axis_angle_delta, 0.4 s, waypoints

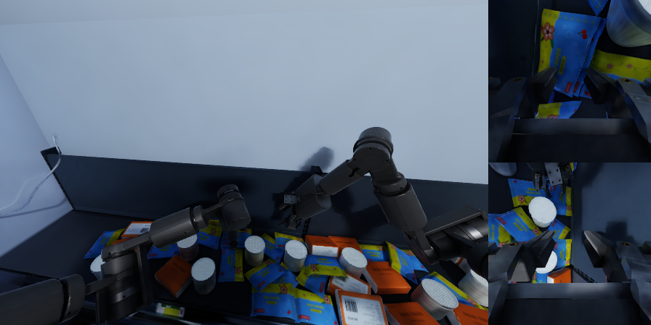R 543 -140 208, 42 32 -85, 91 -13 40, 45. L 590 40 39, 35 1 -94, -92 -16 -35, 43. Base. Camera 107 -1 629, 90 -1 -44, 0 -100 1

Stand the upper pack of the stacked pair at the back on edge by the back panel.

right position: 0.0 0.0 0.0; gripper: 4.5
left position: 0.4 0.3 -0.6; rotation: 0.44 -0.40 0.80 0.6; gripper: 4.4
base: 0.0 0.0 0.0
